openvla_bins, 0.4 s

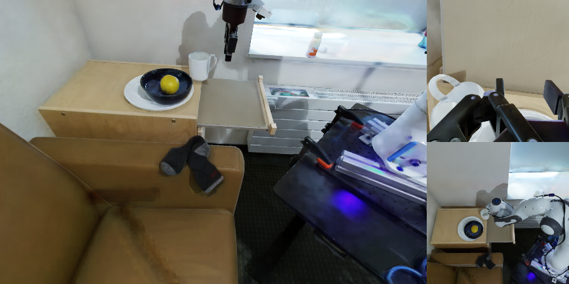R 52 -315 750, -9 65 75, 4 76 -65, 46. Camera 468, 6 -69 -72

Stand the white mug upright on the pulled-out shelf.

77 108 146 129 129 126 141
